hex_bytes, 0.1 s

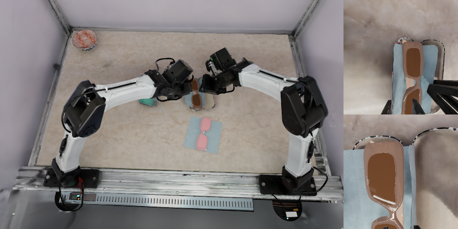R 122 869 520, -45 87 20, 89 44 10, 20. L 43 846 509, 38 82 43, 88 -46 11, 20. Camera 932, -1 91 42, 100 1 0

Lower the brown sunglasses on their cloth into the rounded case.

7F67ED7917EF80580EC738217A67B48037F780FCA3
